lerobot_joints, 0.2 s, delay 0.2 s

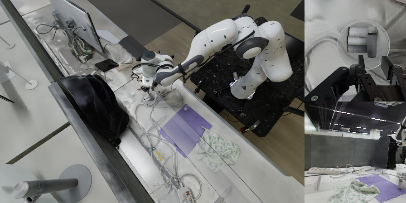R joints -37 42 -3 -88 4 130 -123, 545 -447 143, 0 1 -100, -99 16 0, 35. Camera 894 -30 1032, -30 -34 -89, -75 66 0
{"j1.pos": -37.3, "j2.pos": 42.1, "j3.pos": -2.6, "j4.pos": -88.4, "j5.pos": 3.7, "j6.pos": 129.6, "j7.pos": -123.4, "grip.pos": 39}

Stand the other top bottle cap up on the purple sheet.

{"j1.pos": -41.4, "j2.pos": 47.0, "j3.pos": -0.4, "j4.pos": -80.2, "j5.pos": 7.4, "j6.pos": 120.9, "j7.pos": -129.1, "grip.pos": 40}
